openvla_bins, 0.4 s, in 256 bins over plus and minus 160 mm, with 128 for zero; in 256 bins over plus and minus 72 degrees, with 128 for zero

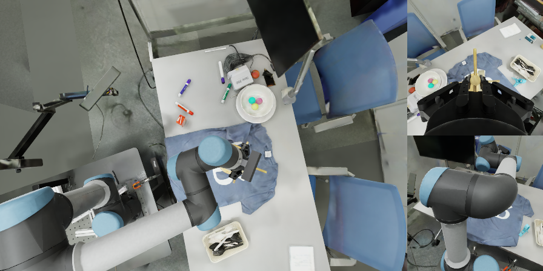R 156 107 716, 46 25 85, -39 92 -6, 22. Camera 1084, 0 -7 -100

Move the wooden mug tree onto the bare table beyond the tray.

153 178 106 128 128 128 1
